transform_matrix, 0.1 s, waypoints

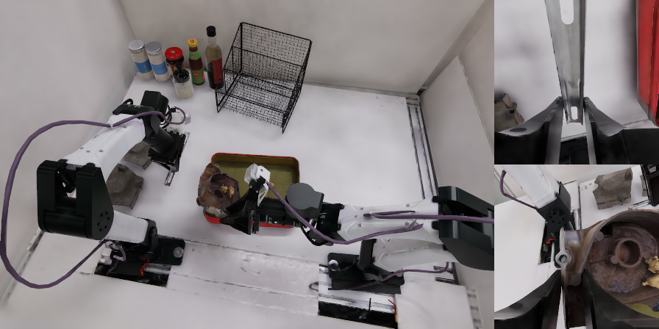R 61 83 185, 8 99 -10, 95 -11 -28, 24. L 234 265 90, 22 -19 -96, -24 -96 14, 21. Camera -171 22 826, 50 3 -86, 8 -100 2
right matrix: 0.287 0.954 0.083 0.061 0.073 -0.108 0.991 0.083 0.955 -0.278 -0.100 0.185; gripper: 0.024
left matrix: 0.946 -0.242 0.215 0.234 -0.202 -0.961 -0.190 0.265 0.253 0.137 -0.958 0.090; gripper: 0.021

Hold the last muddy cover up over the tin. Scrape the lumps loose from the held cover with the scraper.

right matrix: 0.484 0.822 0.300 0.095 -0.171 -0.247 0.954 0.084 0.858 -0.513 0.021 0.210; gripper: 0.000
left matrix: 0.984 -0.164 0.075 0.228 -0.161 -0.986 -0.035 0.271 0.079 0.022 -0.997 0.031; gripper: 0.000
